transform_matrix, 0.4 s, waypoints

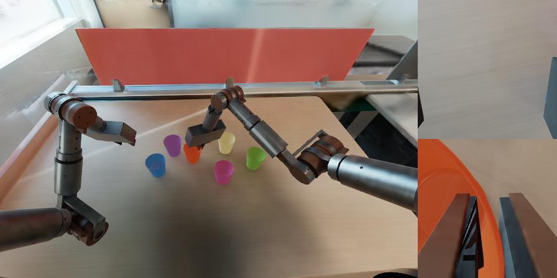R 663 19 75, 19 22 -96, 46 -88 -12, 6. L 619 299 155, 39 -15 -91, -18 -98 9, 46. Base. Head 0 47. Camera 153 1 678, 67 -3 -74, -2 -100 2
right matrix: 0.869 0.459 0.185 0.663 0.417 -0.881 0.224 0.019 0.266 -0.118 -0.957 0.075; gripper: 0.006
left matrix: 0.903 -0.181 0.389 0.619 -0.130 -0.980 -0.153 0.299 0.408 0.087 -0.909 0.155; gripper: 0.046
base: 0.000 0.000 0.000
head: 0.000 0.820

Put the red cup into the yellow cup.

right matrix: 0.870 0.460 0.179 0.665 0.421 -0.880 0.218 0.006 0.258 -0.114 -0.959 0.140; gripper: 0.000
left matrix: 0.903 -0.181 0.389 0.619 -0.130 -0.980 -0.152 0.299 0.409 0.086 -0.908 0.155; gripper: 0.045
base: 0.000 0.000 0.001
